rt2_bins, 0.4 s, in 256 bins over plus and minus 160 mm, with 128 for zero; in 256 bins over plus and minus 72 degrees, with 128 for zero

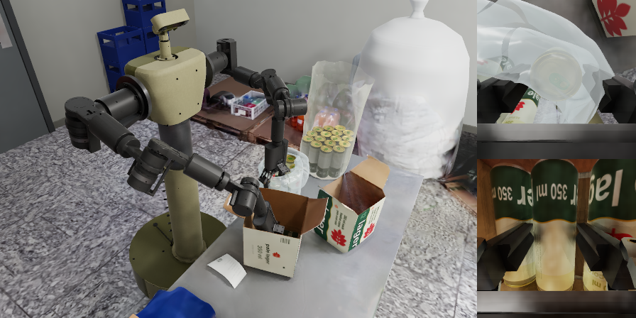R 586 -138 50, 15 30 -94, 29 -93 -25, 52. L 471 49 143, 1 0 -100, -33 -94 0, 61. Camera 935 -886 982, -46 68 -56, 83 56 0

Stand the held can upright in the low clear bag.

0 125 128 180 128 128 128 120 129 128 161 128 128 128 49
